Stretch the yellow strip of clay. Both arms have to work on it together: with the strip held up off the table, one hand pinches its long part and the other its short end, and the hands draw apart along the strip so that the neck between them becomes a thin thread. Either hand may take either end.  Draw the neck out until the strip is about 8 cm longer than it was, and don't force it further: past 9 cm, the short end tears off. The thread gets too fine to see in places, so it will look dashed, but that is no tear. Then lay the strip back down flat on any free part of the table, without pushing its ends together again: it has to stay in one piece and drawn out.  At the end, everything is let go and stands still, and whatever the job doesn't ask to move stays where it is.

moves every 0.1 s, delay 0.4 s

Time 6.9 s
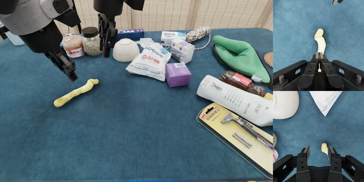C546 R474561354476597490535499406040e540438273 L452569334511599513574500433001e438423252

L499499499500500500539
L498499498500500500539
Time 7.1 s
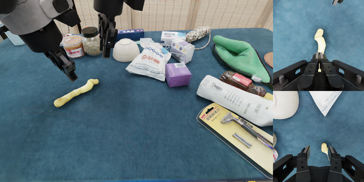C546 R474561354476597490535499406040e540438273 L452569334511599513574500433001e438423252

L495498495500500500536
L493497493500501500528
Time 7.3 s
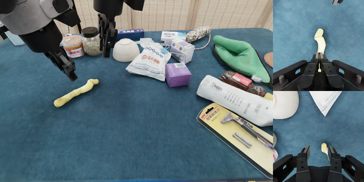C546 R474561354476597490535499406040e540438273 L452569334511599513574500433001e438423252

L488494489500501500520
L485493486500501499512
